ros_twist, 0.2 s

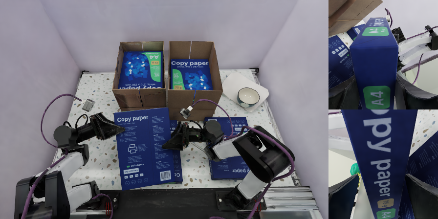R 196 10 162, 2 100 6, 55 4 -84, 80. L 236 176 226, 41 -91 6, -55 -19 81, 48. Camera -80 -1 851, 54 1 -84, 0 -100 -2

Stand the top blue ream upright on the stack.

right_twist: {linear: {x: 0.007, y: -0.005, z: -0.007}, angular: {x: -0.02, y: 0.01, z: 0.00}}
right_gripper: {position: 0.038}
left_twist: {linear: {x: -0.002, y: 0.001, z: 0.000}, angular: {x: 0.00, y: 0.00, z: 0.00}}
left_gripper: {position: 0.012}
